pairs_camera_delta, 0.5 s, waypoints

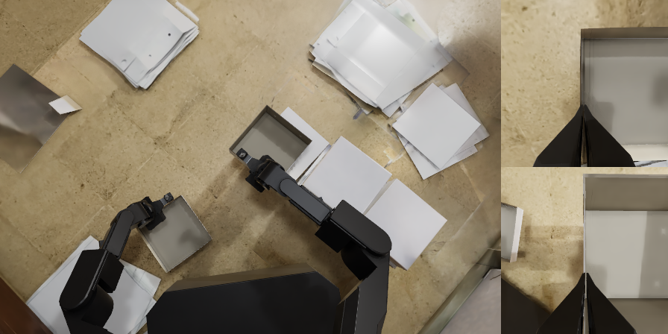R 21 15 1188, -23 -6 97, 64 -76 10, 2. L -336 164 1331, 14 6 99, 59 80 -13, 2. Camera 1416, 0 -13 -99

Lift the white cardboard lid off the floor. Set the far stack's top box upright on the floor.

R: position x=+5 y=-9 z=-8 rotation rx=+0.7 ry=-0.6 rz=+1.5 grip=-1 | L: position x=-6 y=-18 z=-14 rotation rx=+2.2 ry=+0.1 rz=-0.3 grip=-1
